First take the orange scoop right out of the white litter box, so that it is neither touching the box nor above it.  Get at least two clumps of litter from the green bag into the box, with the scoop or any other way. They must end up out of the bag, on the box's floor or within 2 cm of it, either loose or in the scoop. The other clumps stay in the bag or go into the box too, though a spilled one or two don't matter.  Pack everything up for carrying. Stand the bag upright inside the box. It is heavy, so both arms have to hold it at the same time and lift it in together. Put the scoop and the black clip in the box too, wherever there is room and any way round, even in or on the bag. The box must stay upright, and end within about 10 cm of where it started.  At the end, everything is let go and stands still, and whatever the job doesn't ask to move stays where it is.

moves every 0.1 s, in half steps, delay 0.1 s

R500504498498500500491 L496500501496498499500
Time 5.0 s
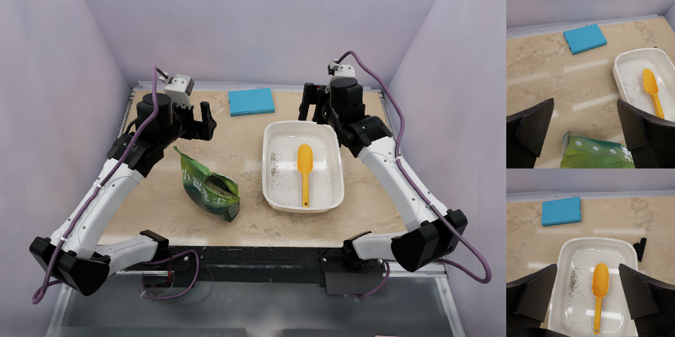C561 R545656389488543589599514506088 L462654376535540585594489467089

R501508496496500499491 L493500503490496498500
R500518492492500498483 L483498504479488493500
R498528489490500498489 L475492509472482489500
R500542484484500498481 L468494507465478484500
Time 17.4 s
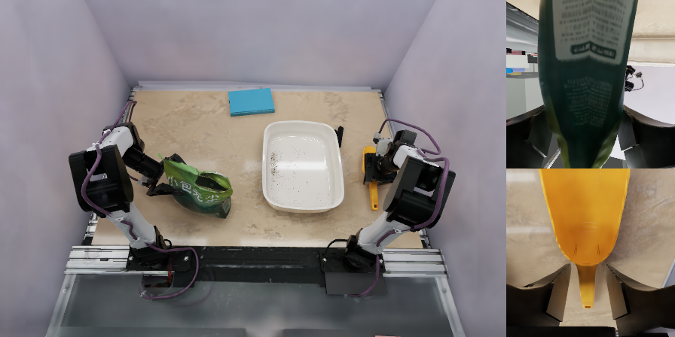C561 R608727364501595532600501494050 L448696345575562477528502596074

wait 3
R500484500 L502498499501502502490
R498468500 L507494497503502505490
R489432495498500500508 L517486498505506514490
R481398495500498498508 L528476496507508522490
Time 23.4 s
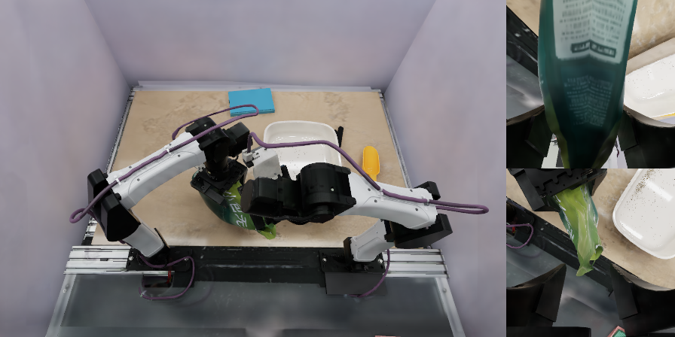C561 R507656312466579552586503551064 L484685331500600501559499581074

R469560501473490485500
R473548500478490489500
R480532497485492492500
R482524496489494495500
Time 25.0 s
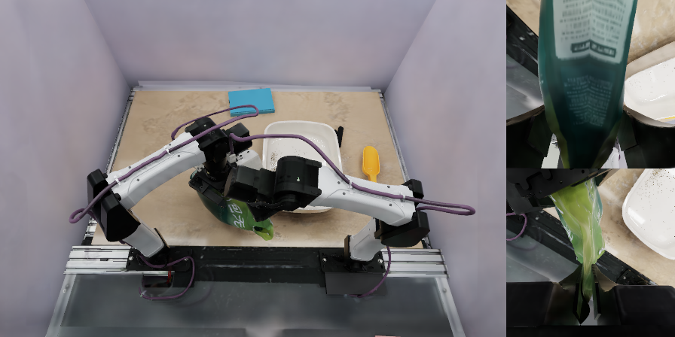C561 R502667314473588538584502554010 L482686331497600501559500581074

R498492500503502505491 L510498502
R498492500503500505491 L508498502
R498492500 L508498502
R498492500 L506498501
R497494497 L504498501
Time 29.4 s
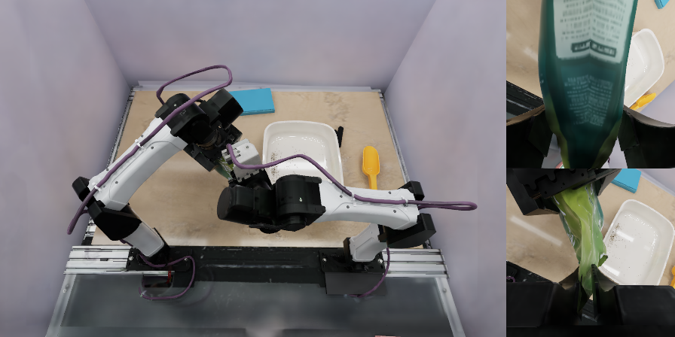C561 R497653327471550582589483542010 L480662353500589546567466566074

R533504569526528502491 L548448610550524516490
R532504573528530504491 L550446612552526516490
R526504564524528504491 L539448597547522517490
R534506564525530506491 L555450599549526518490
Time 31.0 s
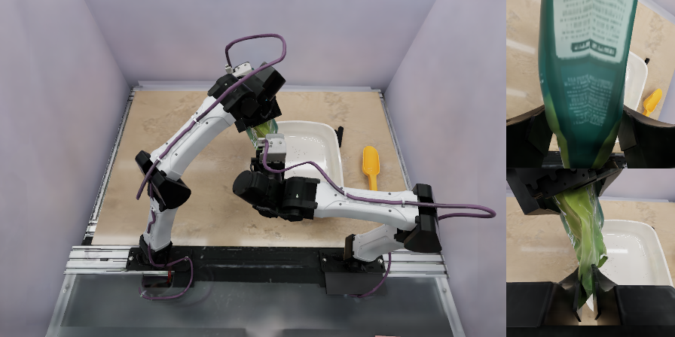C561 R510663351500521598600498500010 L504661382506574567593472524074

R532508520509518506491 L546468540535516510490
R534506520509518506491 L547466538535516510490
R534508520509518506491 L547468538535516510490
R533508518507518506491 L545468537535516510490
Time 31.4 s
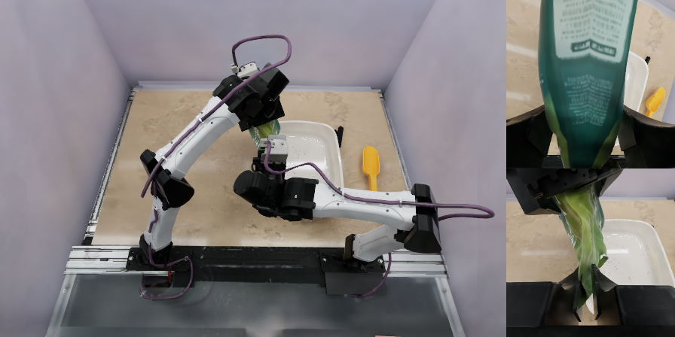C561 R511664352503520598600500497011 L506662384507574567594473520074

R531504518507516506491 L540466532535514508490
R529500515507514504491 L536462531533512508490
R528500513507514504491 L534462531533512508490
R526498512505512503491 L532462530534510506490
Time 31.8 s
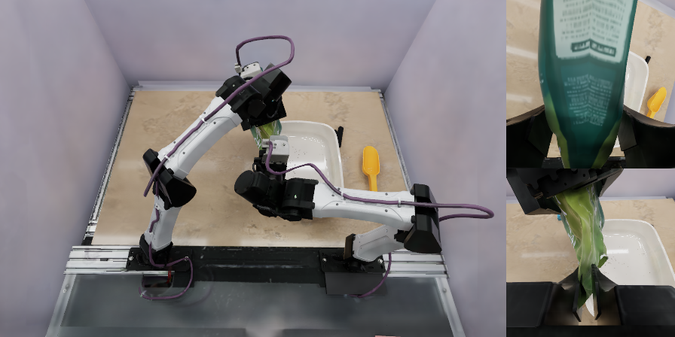C561 R511665353504519598600502495011 L508663385507573568595474518074

R526496510505512503491 L532462528532510505490
R528496513505512503491 L532462528532510505490
R524496510503512503491 L530462528532510505490
R519496508503508503491 L524466528528506504490
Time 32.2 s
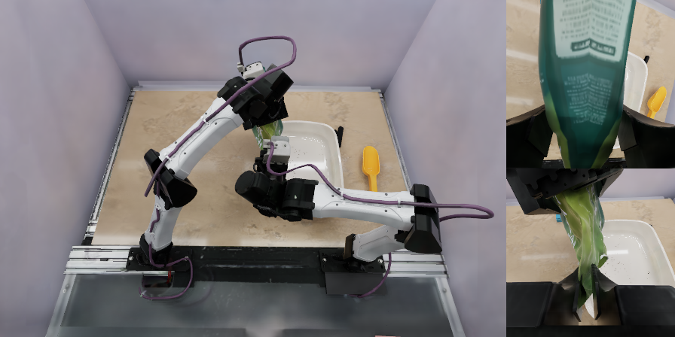C561 R512665353506517598600502494011 L509662385508572569596475515074

R515498508502508500491 L516468526526504504490
R511498507502506500491 L512470527522502501490
R511498507 L508474527520500501490
R507498504 L505478524516498500490
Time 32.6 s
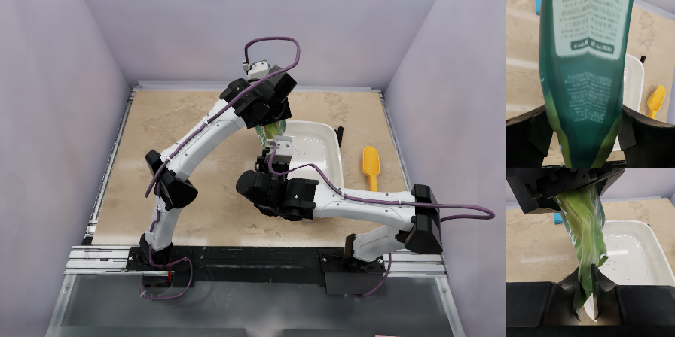C561 R514665354508517598600504491011 L512660385510568572597476510074

R506500501 L499484522513494499490
L493488519511492498490
L490492518507492497490
L490494518505492497490
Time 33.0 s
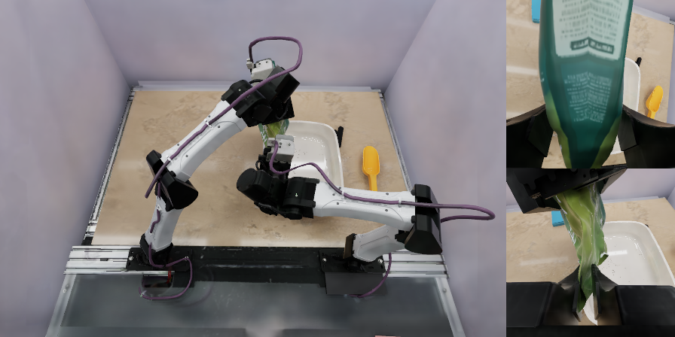C561 R515665355510516598599504489011 L513659386512565575597476506074

R497500495 L486492515504492499490
R497498495 L485492513504492499490
R499498496 L487492513504492499490
R499498498 L487492513504492499490
R499498498 L487492513504492499490
R499498498 L489492512504492499490
R499498498 L492492508504494499490
R502502500 L495496511506492499490
R505508505502498500490 L499500514506492499490
R517522516507496504490 L509510523512490503490
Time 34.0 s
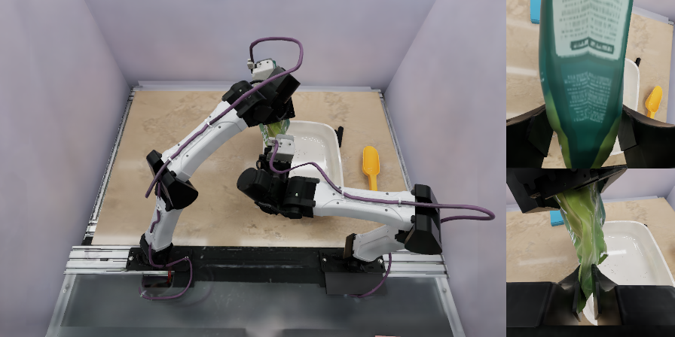C561 R515666355510516598599504489011 L514659386512565575597476506074

R529536525511496507490 L522518530515490506490
R537544535513494507490 L531524536519490507490
R534548541513494507491 L533528543519492508490
R529548544514492510491 L528528546521490509490
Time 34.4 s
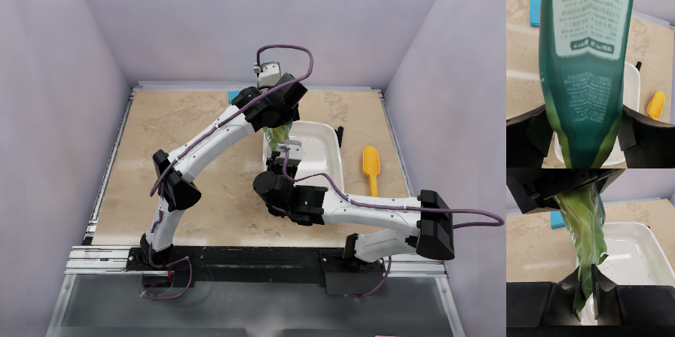C561 R519670356508512599599507491011 L517662387509562578597477507074

R524546545516490512491 L522524544522490511490
R527542543518488510491 L523520542524488512490
R529538544521486507491 L521514540524486510490
R529536544521482507491 L521512540526484510490
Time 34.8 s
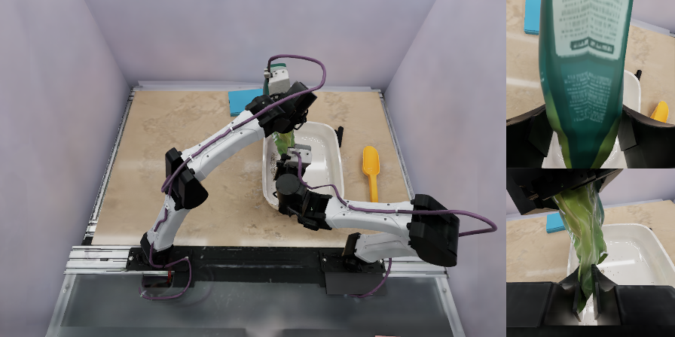C561 R526679362507505600599511493010 L523669393505556583597479508074

R527534543523482505491 L519510540526484510490
R518524539525478506491 L508500535526482510490
R512512536527476506491 L499488529526480510490
R506498528528474504491 L493476521527480508490
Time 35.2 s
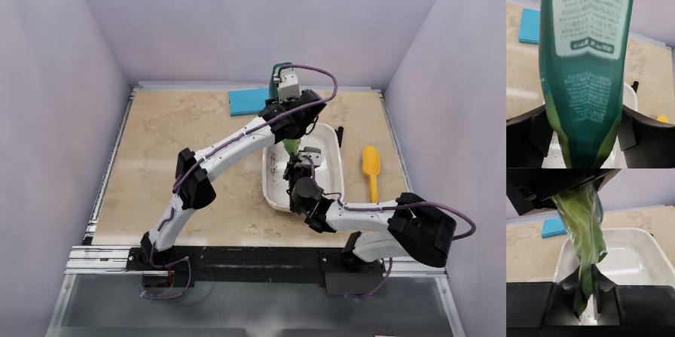C561 R533685368503497600599513497010 L529672397501547588597479510074

R503488523526474502491 L488466516525478508490
R498486518524476504491 L485468511523480507490
R496488516522476503491 L483474510519482507490
R493492511518480502492 L486484509513486507490
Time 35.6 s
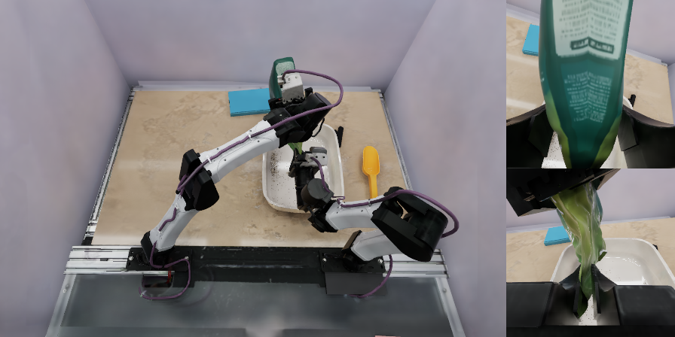C561 R535685372498488599599514504010 L530668399494537593597478514074

R492498506514480501492 L486492507509488506490
R490502500508484500492 L486500505504490507490
R490504498506484499492 L488506505501492506490
R486500509504486499492 L484502517499494506490
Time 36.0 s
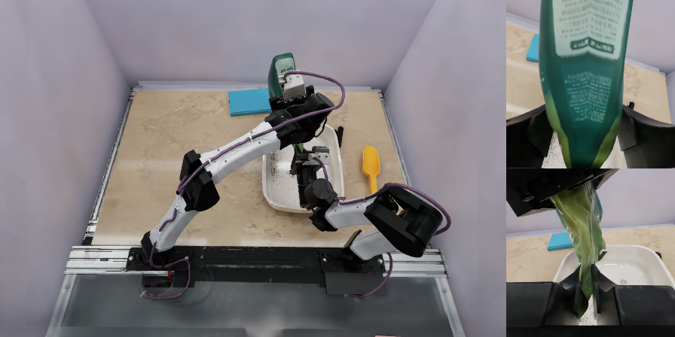C561 R536683373495483598599514507010 L529665399491532595596478516074

R482494523504486499492 L481496530499494506490
R486504499504486499492 L486508507499494506490
R490516473504486499492 L490520483497494505490
R484506490504488501492 L480510499497494505490
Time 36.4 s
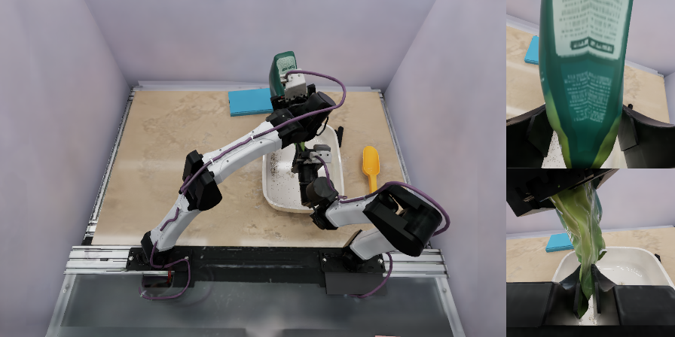C561 R537684375495483598599514507010 L531665400491530595596477516074

R474490514504488501492 L470496524497494505490
R474488504506486501492 L469492511499492506490
R480500481506486501492 L476504488499494506490
R482504481504486499492 L479510491497494505490
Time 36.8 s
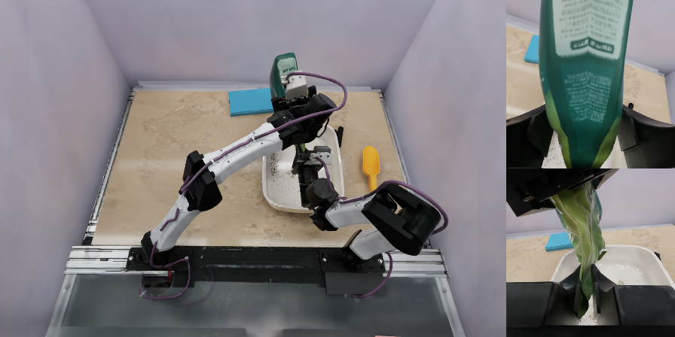C561 R537684374496483598599514507010 L531666400491530595596478516074

R481500492504488499492 L477506501497494505490
R475486502506486501492 L471492510497492505490
R475484502506486501492 L469490509497492505490
R475486502506486501492 L469490509497492505490
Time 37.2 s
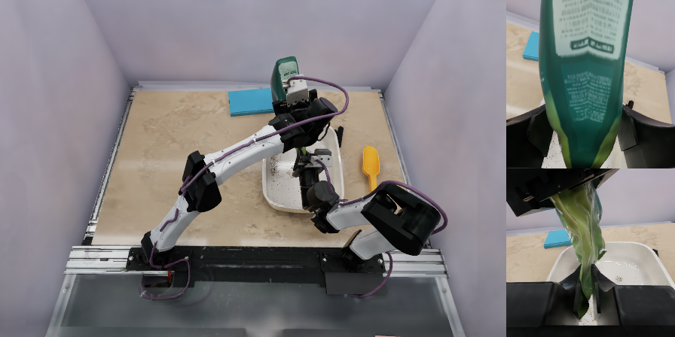C561 R538686373496484599599514506010 L532668398492531595596478516074

R477488503506486499492 L471494510497494505490
R477490501504486499492 L473494508497494503490
R477490501504486499492 L473494508497494505490
R477490501504486499492 L473496508497494505490
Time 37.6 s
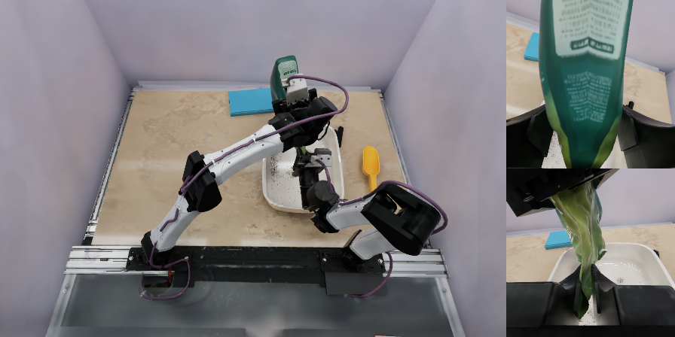C561 R538685373495483599599514507010 L531667399491531595596478516074

R479492501504488499492 L476498507497494505490
R484500498502490499492 L481504504497496503490
R488504497501492496492 L487508503
R490506498500494498492 L489510504
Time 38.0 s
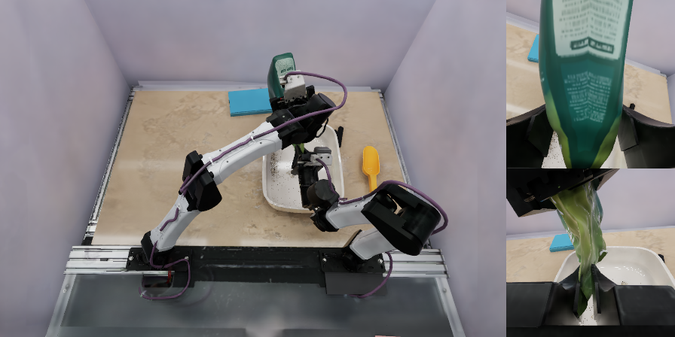C561 R536684374493481598598515510010 L530665399490531594596478518074

R490506498500494498492 L491510504
R487502493499494496492 L486508499
R484496490499494494492 L483504494496496501490
R475484476495492488492 L469498482491496496490
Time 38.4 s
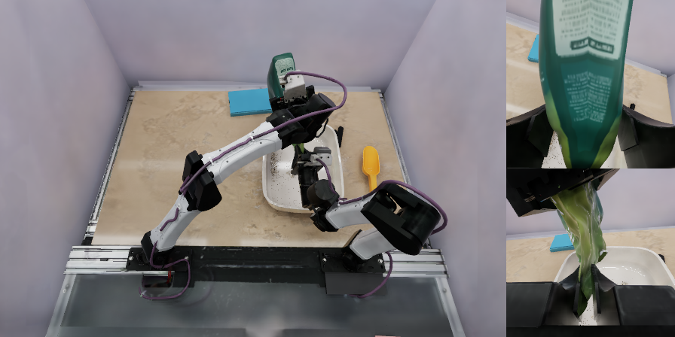C561 R536684374493481598598515510010 L529665399490531594596478518074

R464472463492490484492 L456492469486494489490
R453452446489490477492 L441478453482494481490
R445438438488490473492 L429468444481494477490
R449450445488490473491 L436478450483494477490
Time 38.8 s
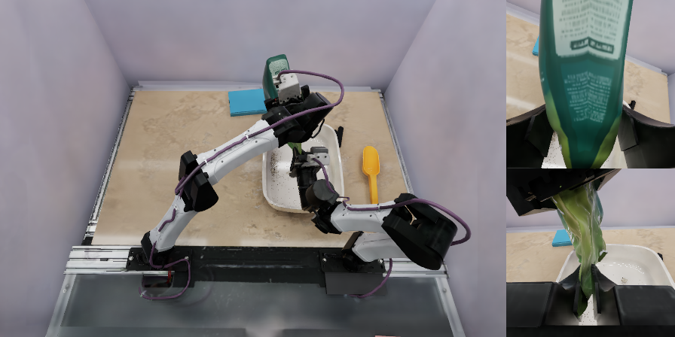C561 R533680369489486598599510512010 L525663395489536593594475521074

R455454446482490471491 L442488449477494476490
R461458446477492468491 L452500450471494475490
R472472452478494472491 L465512455470496479490
R470464446476492472491 L463508446469494476490
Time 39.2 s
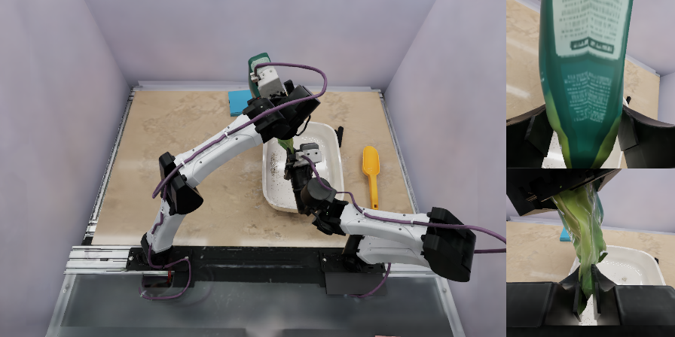C561 R526670362484493599599500516010 L516656389490544589590466527074

R467458441474490471491 L459502439469492474490
R470464446475492474491 L464504442471494477490
R467460439473488473491 L461504431471492477490
R467466433471488473492 L462510425467492476490
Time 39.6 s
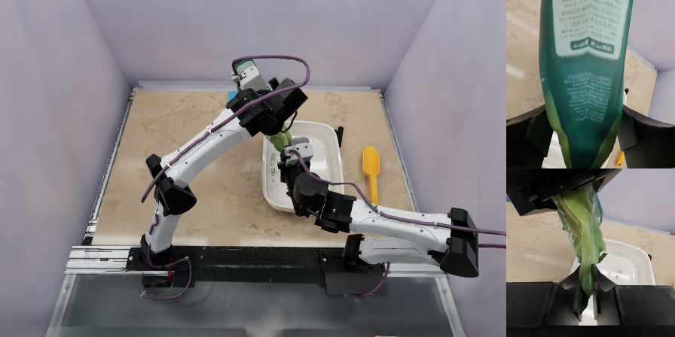C561 R522662355480505598598490520010 L509653383492554584585460534074

R472480444475492476491 L474520434470494481490
R467486439474490478491 L468526427469492482490
R467494433473490477492 L468536418467492482490
R473500440474492478492 L479540425469494482490
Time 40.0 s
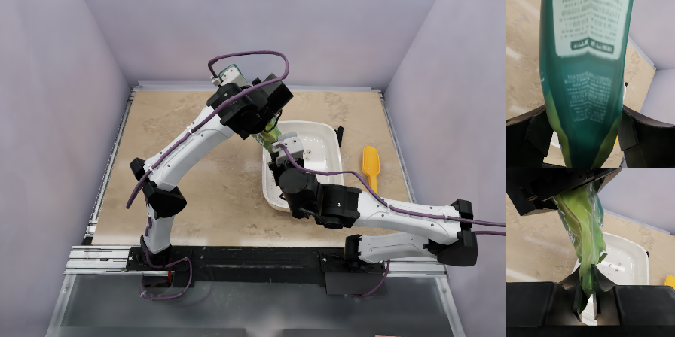C561 R516655348476518596595483527010 L501650375494564577579455543074

R468502435474492478491 L474542420467492482490
R470508433473492477491 L477546414467492482490
R477512439474494478491 L486550421469494482490
R474518434474492480491 L483556414467494482490
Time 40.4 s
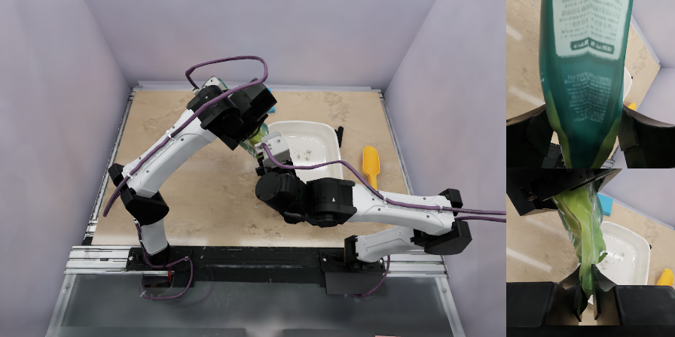C561 R510652340474530592592479534010 L493652367496572569572454552074

R477526433475492482491 L485560414467494484490
R482528438477494482492 L494562421469494484490
R485526443479494483492 L495556425471496485490
R489524450483496484492 L500552432475496486490
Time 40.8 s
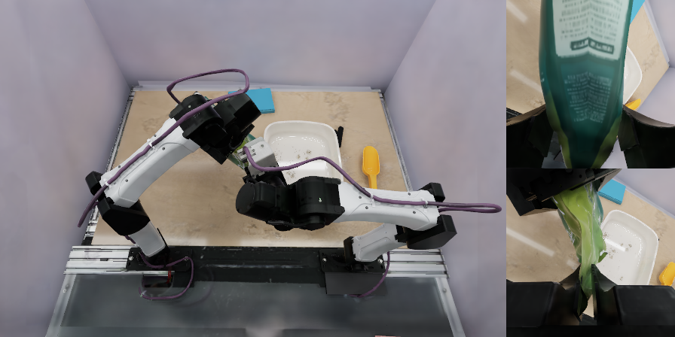C561 R504652332471542586589478540010 L486656358496579562567456560074

R492524455485496484492 L503548437477496486490
R495522460487498485492 L507544444478496487490
R498520465489498485492 L512538449480498487490
R501520469491498486492 L515536454482498490490
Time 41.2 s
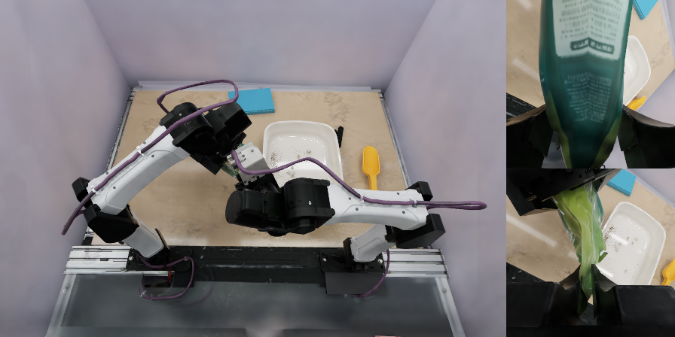C561 R501653327471548582587478544010 L482659352498583556564458565074

R504520476495498488492 L517532461486498490490
R504520476495498488492 L517532463486498490490
R502520476495498488492 L515532460486498490490
R500518475495500488492 L514532460484500490490
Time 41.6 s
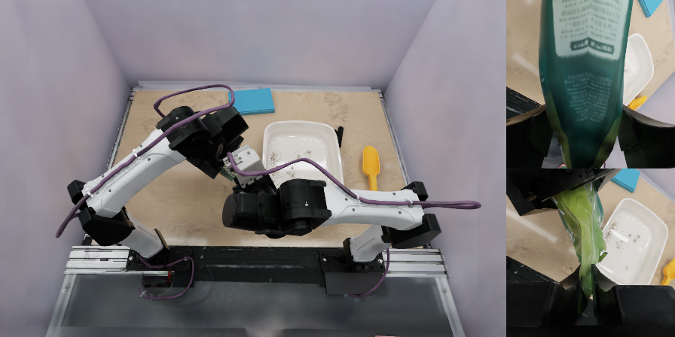C561 R500654325470551581586477546010 L481661349498584554562459566074

R500518475495500488492 L514530460484500490490
R503518478495500488492 L518528465486500490490
R506518483496500489492 L521528470487500493490
R508518485496500491492 L523526473487500493490
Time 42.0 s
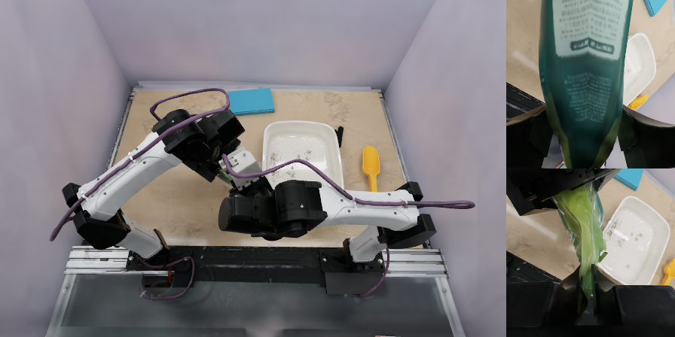C561 R499654323470553580585477547010 L480662348499585553561459568074

R508518485498500491492 L523526473487500493490
R508518485498500491492 L523526473487500493490
R508518485498500491492 L523526473487500493490
R507516489498502491492 L522522476489500493490
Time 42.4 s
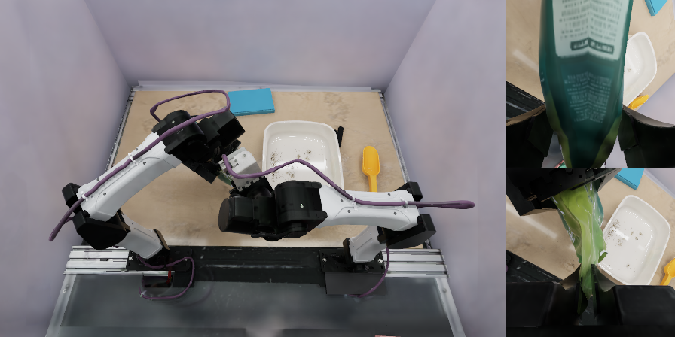C561 R499654323470553579585477547010 L480662347499585552561459568074

R505512495500502492492 L518516484491500494490
R502508500501500494492 L516508492493500494490
R500504502 L514504495495502495490
L514500495497502495490
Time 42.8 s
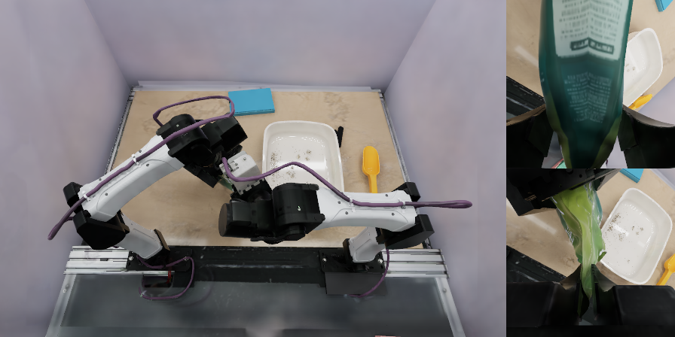C561 R500656321472556578585476547010 L481665345499587549561461569074

L514500495497502495490
L512500495497502495490
R497502497499500498492 L511506490493502494490
R498504491495498497492 L510510484489500495490
R495508476484498498492 L506524464477500495490
R490514463474496498492 L500536447468498497490
R486518454464496498492 L496550431458498496490
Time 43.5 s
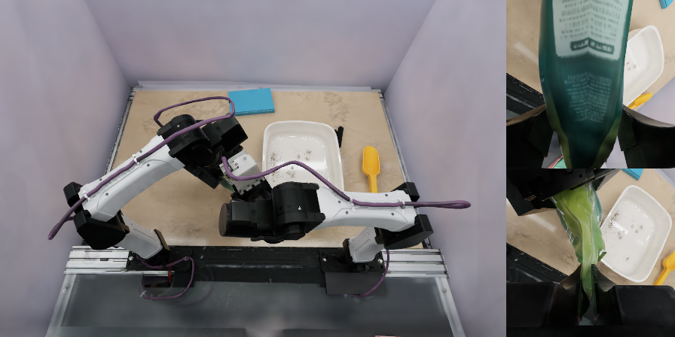C561 R501656320473559576584476548010 L482666343501589546560462571074

R482522446459494501492 L488554421453496497490
R478522454456492502492 L483554424451494497490
R478522462458492503492 L481550432453492497490
R479514475467494502492 L481538448461492499490
